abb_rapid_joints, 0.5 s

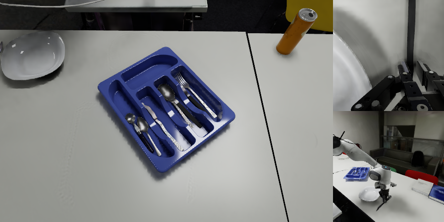R joints -13 59 -43 -91 48 128 107, 445 -509 17, -3 1 -100, -1 -100 -1, 19. Camera 937 108 610, -45 1 -89, 1 100 1
MoveAbsJ [-13.3,58.9,-42.6,-90.6,47.6,128.3,107.2], vmax, fine, tool0;
g_MoveTo 18.5;

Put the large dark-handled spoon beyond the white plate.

MoveAbsJ [-13.8,59.0,-42.1,-90.5,49.1,129.1,105.1], vmax, fine, tool0;
g_MoveTo 19.1;
